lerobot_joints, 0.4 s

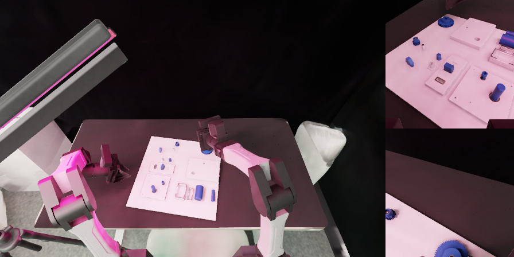R joints 20 111 76 0 0 0, 492 -75 86, 76 27 -59, 33 -94 0, 54. L joints 28 111 76 -65 61 101, 347 286 76, 33 -82 -48, -93 -37 0, 28. Camera -89 2 882, 65 -1 -76, -3 -100 -1
{"right_j1.pos": 19.7, "right_j2.pos": 111.3, "right_j3.pos": 75.5, "right_j4.pos": 0.0, "right_j5.pos": 0.0, "right_j6.pos": 0.3, "right_grip.pos": 73, "left_j1.pos": 27.7, "left_j2.pos": 111.3, "left_j3.pos": 75.9, "left_j4.pos": -64.7, "left_j5.pos": 61.1, "left_j6.pos": 101.3, "left_grip.pos": 38}

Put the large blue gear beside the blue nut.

{"right_j1.pos": 19.0, "right_j2.pos": 112.1, "right_j3.pos": 75.7, "right_j4.pos": -2.5, "right_j5.pos": 0.1, "right_j6.pos": 0.2, "right_grip.pos": 74, "left_j1.pos": 27.7, "left_j2.pos": 111.3, "left_j3.pos": 75.9, "left_j4.pos": -64.7, "left_j5.pos": 61.1, "left_j6.pos": 101.3, "left_grip.pos": 39}
